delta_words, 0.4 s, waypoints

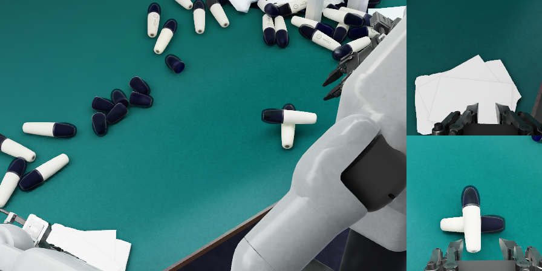R 310 1125 1224, -61 79 5, 8 0 100, 52. L -256 1163 750, 26 82 52, 87 4 -49, 26. Camera 1262, 0 73 69, 100 0 0

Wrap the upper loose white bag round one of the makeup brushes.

R left 1 down 15 near 5 ccw 2 close 1 L left 7 down 13 near 15 tipnear 1 cw 4 tipright 1 open 1
